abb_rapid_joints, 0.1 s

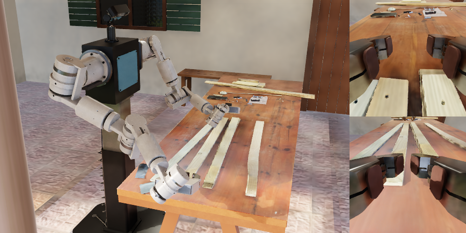R joints 159 -88 11 -38 145 -119 49, 498 -233 47, -3 94 -34, 100 2 -3, 24. L joints -112 -83 136 -67 35 124 -119, 472 737 44, -8 93 -35, 100 7 -3, 83. Camera 945 -1676 888, -32 88 -34, 94 34 0
T_ROB_R: MoveAbsJ [159.3,-87.8,11.3,-37.6,144.6,-118.7,48.5], vmax, fine, tool0;
T_ROB_R: g_MoveTo 24.1;
T_ROB_L: MoveAbsJ [-112.3,-82.7,135.7,-67.4,35.0,124.0,-119.2], vmax, fine, tool0;
T_ROB_L: g_MoveTo 82.6;

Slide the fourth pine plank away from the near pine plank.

T_ROB_R: MoveAbsJ [158.1,-79.6,11.1,-26.0,143.3,-119.0,48.1], vmax, fine, tool0;
T_ROB_R: g_MoveTo 20.4;
T_ROB_L: MoveAbsJ [-112.6,-81.5,132.9,-66.0,33.8,123.8,-120.2], vmax, fine, tool0;
T_ROB_L: g_MoveTo 85.8;
